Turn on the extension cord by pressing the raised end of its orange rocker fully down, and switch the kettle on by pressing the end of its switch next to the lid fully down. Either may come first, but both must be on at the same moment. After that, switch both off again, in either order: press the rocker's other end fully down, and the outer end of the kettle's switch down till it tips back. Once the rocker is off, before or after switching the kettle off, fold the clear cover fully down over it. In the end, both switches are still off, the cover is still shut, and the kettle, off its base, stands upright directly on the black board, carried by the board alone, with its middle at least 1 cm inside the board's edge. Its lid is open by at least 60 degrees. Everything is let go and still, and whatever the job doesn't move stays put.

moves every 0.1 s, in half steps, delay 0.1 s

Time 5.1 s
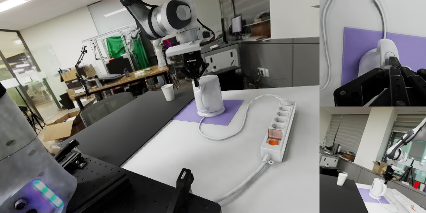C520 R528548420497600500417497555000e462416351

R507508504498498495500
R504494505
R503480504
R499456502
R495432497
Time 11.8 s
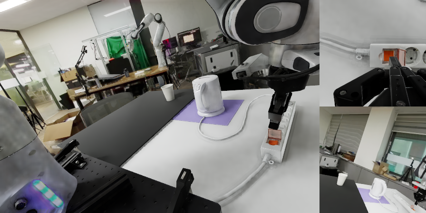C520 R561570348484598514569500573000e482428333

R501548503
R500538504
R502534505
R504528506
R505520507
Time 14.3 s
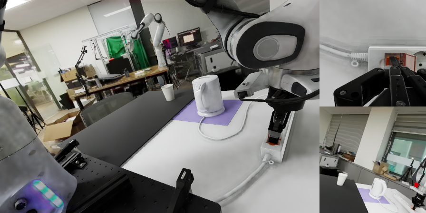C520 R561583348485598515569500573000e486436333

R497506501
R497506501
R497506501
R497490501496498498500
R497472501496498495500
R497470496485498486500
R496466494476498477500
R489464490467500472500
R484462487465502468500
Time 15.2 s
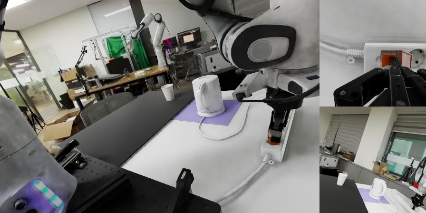C520 R563583349492599510568498574000e485435337

R482462486465502468500
R483462485465502468500
R482468482473502475500
R484476483479504480500
R489478481486504488500
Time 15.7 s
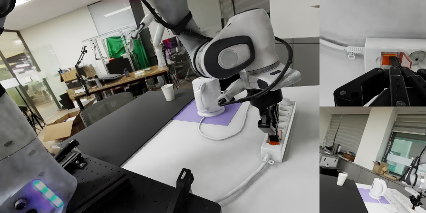C520 R562582349511599491567500574000e478434350

R495478479492504494500
R497478480495502497500
R498478481
R497484485
R497490487
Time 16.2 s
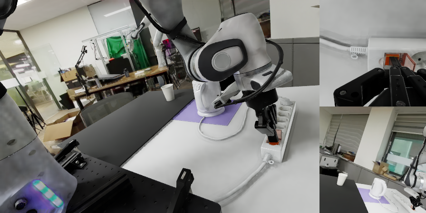C520 R562582348514598487567500574000e476434353

R496496494
R497502496
R497506496
R496512498
R496510498
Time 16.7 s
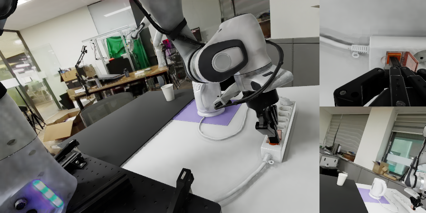C520 R562582347514598487567500574000e476434353

R495510497
R495510497
R495510497
R495510497
R494510499
R494510499
R494510499
R494510499
R494510499
R494510499
R494510499
R494510499
R494502499
R496492500
R493490501
R491486504
R491486504
R491486504
R491492504
R491496504
R491500504
R492504503
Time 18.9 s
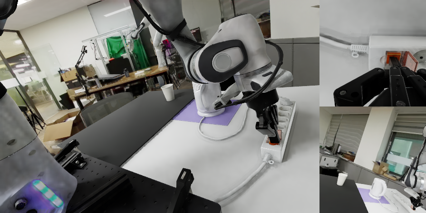C520 R562582347515598487568500574000e476434353

R492508503
R492512503
R492512503
R492512503
R492512503
R492512503
R492512503
R492512503
R492512503
R492512503
R492512503
R492512503
R493512501
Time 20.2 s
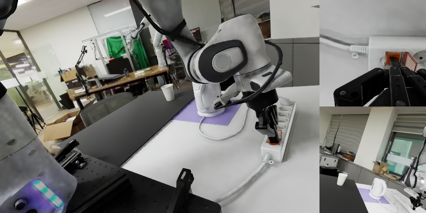C520 R562582348515598487568500574000e476434353

R494510499
R494510499
R494510499
R494510499
R494510499
R494510499
R494510499
R494510499
R494510499
R494510499
R495490497
R496470498
R499444502
R501418503
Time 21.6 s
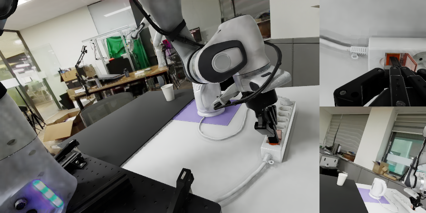C520 R562582348515598486568500574000e476434353

R512410515
R518412527
R526438538
R533462541
R529488531
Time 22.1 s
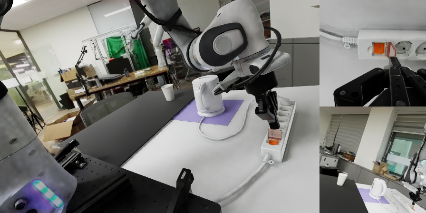C520 R565573352516598487567499574000e473430354

R523506516
R517510506
R513506502
R512496504
R512488504
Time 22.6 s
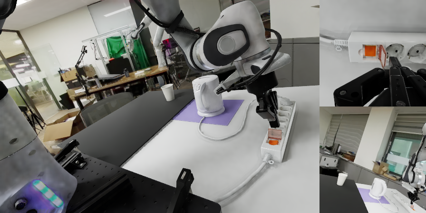C520 R567575355515598486568500574000e474433355

R511484505
R508484502
R505488498
R500492496
R497494496
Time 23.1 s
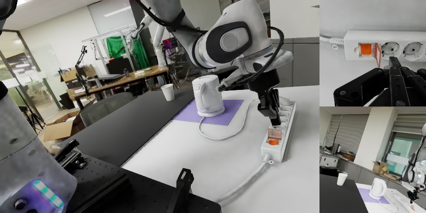C520 R569574356515598486568500573000e474433355

R495496497
R496496500
R496496500
R496496500
R496498500
R496498500
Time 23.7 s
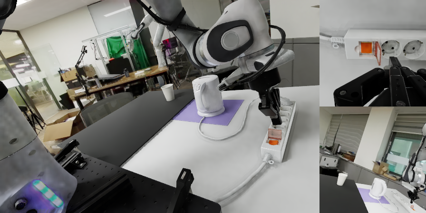C520 R569574356515598486568500573000e474433355

R494500499
R495500497
R496500498
hold
hold
hold
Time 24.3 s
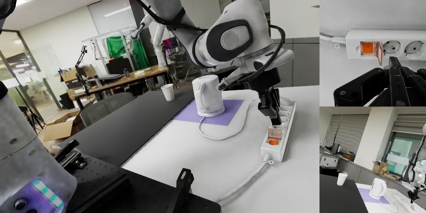C520 R569574355514598486568501573000e474432355

hold
R498508499
R498516499
R494522495
R493526492
R492522485
R492518480
R489514477
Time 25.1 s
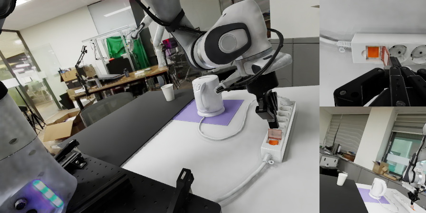C520 R566575354513598486568502573000e474432354

R483514471
R480516469
R480520469
R484522474
R490522479
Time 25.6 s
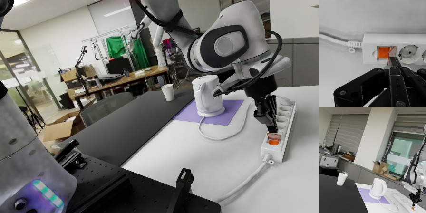C520 R562576350513598485569502573000e474431353

R496520487
R500520491
R505520496
R508522497
R510524498
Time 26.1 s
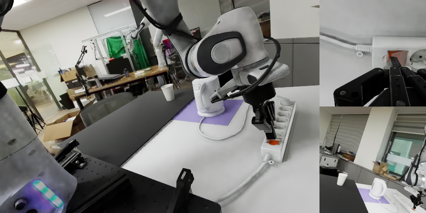C520 R560579348512598486568502573000e475431352

R513526497
R515528497
R515530497
R517526497
R517522497
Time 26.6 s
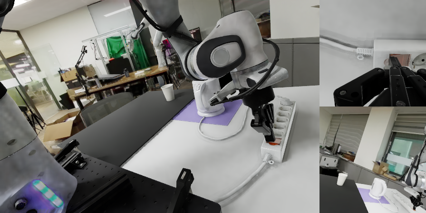C520 R559581347512598486568502573000e475431352

R519518498
R521516499
R521516499
R521516499
R518516500
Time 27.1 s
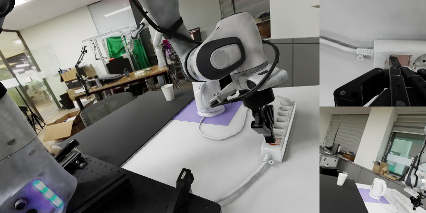C520 R559581347513598486568502573000e476432352

R513514500
R508510502
R505508503
R502508501
R500508500
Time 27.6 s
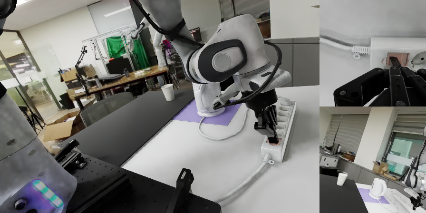C520 R561582347515598486568500573000e476433352

R497508501
R497508501
R497508501
R497508501
R497508501
R497508501
R497508501
R497482501
R497456501
R494416508499494502500
R489378517499486502500
R470354541498466508500
R445346559496450512500
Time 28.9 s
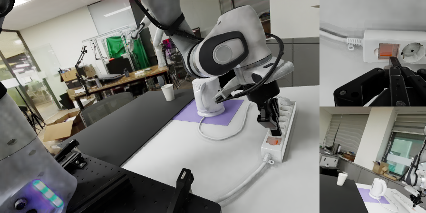C520 R565576349517598487564499577000e474430352

R425354572496436516500
R413366574495428518500
R407380576495424518500
R409390577495422518500
R410400580495422518500
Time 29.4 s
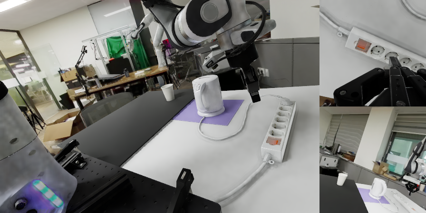C520 R559554366516598493527502596000e463415348

R411408582494422517500
R411422587494422515500
R412432590493422514500
R412446592493422514500
R417456597493422514500
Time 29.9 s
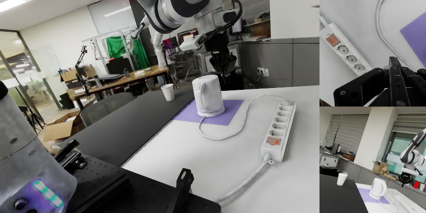C520 R547542388511599500477503597000e456408344

R421464601491420513500
R425470603492420512500
R430476601490424511500
R436482600490426511500
R452488576489440508500
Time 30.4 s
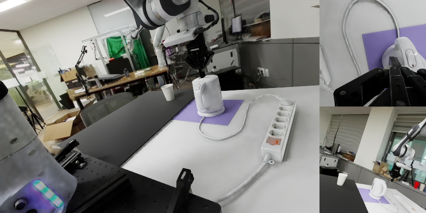C520 R533537412504600503432500573000e454408346

R467492555490454506500
R485494521489472503500
R495494497490484502500
R498492486490492502500
R497490480490496502500
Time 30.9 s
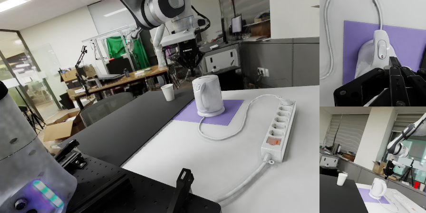C520 R528537423500600504417498556000e455410350

R495490479491496500500
R495490479491498500500
R496490482491498500500
R496488487
R497490489
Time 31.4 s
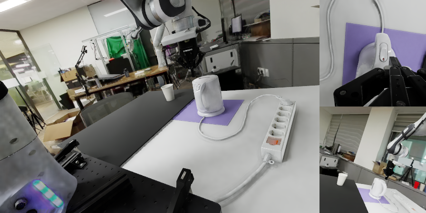C520 R528537422499600500415499553000e455411350

R496492494
R496494495
R495498497
R494500499
R494502499
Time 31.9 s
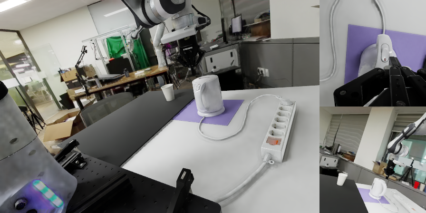C520 R528536421499600499416500554000e455410350

R495502497
R497502496
hold
hold
hold
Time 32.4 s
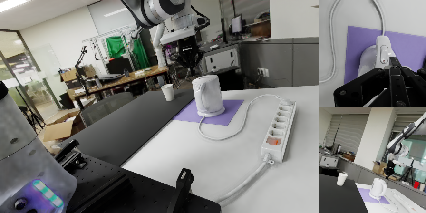C520 R527536421499600498416500554000e454410350

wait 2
R501518498
R503536495
R505554491
R509568491
R511566497
R513560502
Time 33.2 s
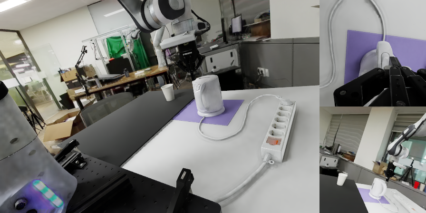C520 R526541418499600498416500555000e455411350

R512550506
R514542507
R514536507
R514534507
R513528509
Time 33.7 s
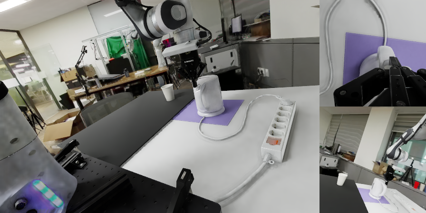C520 R526548417499600498416500555000e457413352

R513522509
R513518509
R515514510
R515514510
R514512507
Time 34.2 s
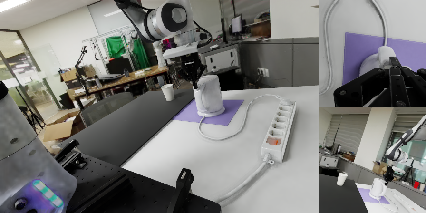C520 R526550418499600498416501555000e458414353

R510512503
R507512499
R503512495
R500512491
R496506487
R492500485
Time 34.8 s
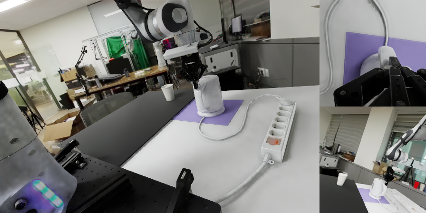C520 R526550417500600498416501555000e458414353

R491478487
R490454488
R494432504
R495416513
R493418519
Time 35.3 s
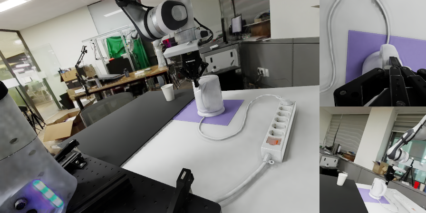C520 R528546417501600500416501555000e457413351

R494426524
R494448517
R492470507
R490484502
R488490496
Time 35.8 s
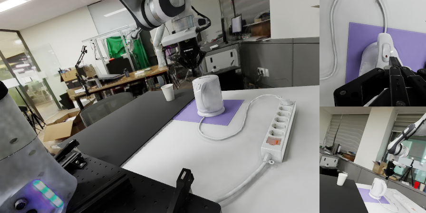C520 R529537421502600501416501554000e455410350

R488490496
R487490498
R491490500
R495490502
R496492500
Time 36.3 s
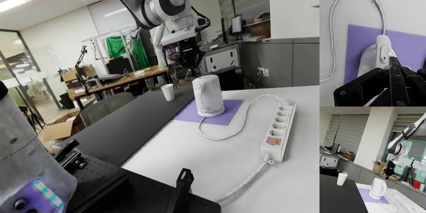C520 R527537421500600499416500554000e455410350

R498496499
hold
hold
hold
hold
R501512498510500494540
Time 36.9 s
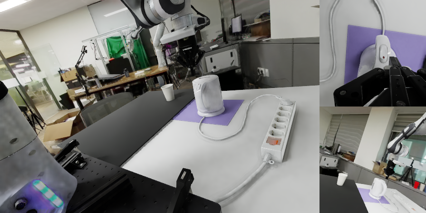C520 R527536421500600499416500554000e455410349

R504522497520500488540
R505534498532500481540
R501540494539500477540
R499542488541498476540
R500540487542498474534
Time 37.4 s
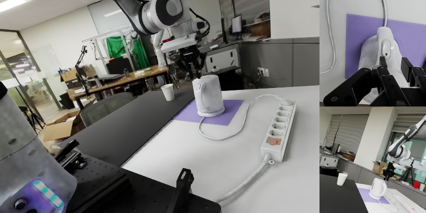C520 R529541422509599512416500555034e455410348

R504542488538498474525
R507546490534498477516
R513552496523500482507
R517554502515500488500
R519542503509500491500
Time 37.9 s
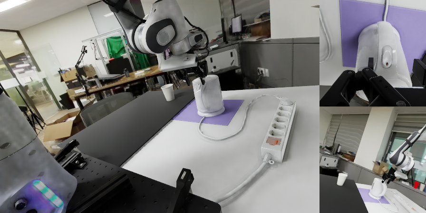C520 R529549422520593532416499554063e461411344

R518536509505500494500
R521532511505500496500
R525530513503500495500
R526526511503500495500
R524528510504500493500
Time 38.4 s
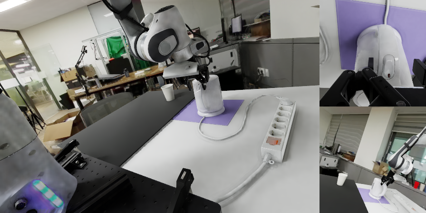C520 R529554423520592534416498554063e465415345

R522528509504500493500
R522528509504500493500
R521530511501500494500
R520526508501500494500
R520520508501500494500
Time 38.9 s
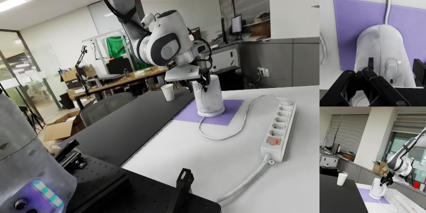C520 R530557425520592534416498554063e467418347

R521514504501500494500
R521512499501500494500
R520510497501500494500
R520512497501500494500
R515512497501500494500
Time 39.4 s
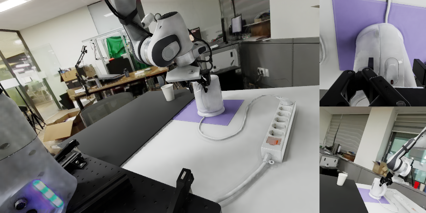C520 R531558425520592535416498554063e468419347

R509510500
R504504502
hold
R501496503
R500496500
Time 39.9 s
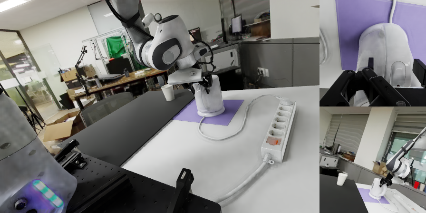C520 R532560425523591535416500554063e469421349

hold
R499498497
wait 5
R499498497500500500460
R499498497500500500460
R499498497500500500460
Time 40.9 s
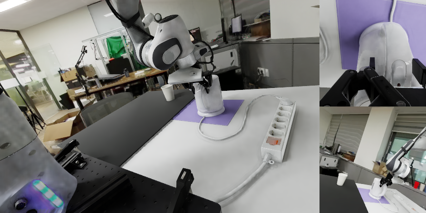C520 R533560425523591535416500554055e469421349

R499498497500500500460
R499498497500500500460
R499498497500500500468
R496498498500500500477
R496498500500500500481
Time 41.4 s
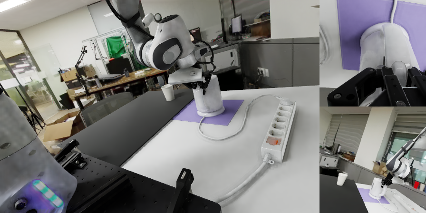C520 R533560425523591535416500554018e469421349

R496498500500500500481
R496498500500500500481
R496498500
R496498500
R496498500
R496498500
R497484501
R497468501
R499452502
R503438504
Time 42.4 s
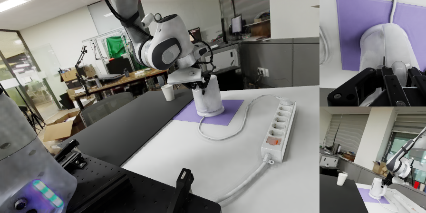C520 R532559425523591535416500554018e468420348

R504434505
R506434505
R504448505
R504464505
R504476505
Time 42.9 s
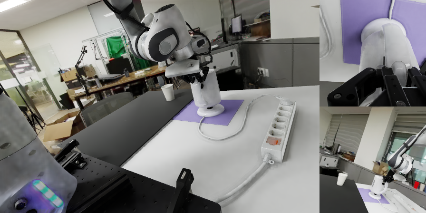C520 R532551424523591535415501553018e464415346

R506482505
R507484508
R509482509
R509482509
R509486509
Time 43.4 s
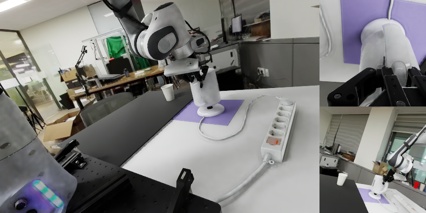C520 R531550424523591535416501554018e463414346

R508490506
R506498505
R504502505
R504504502
R504506502
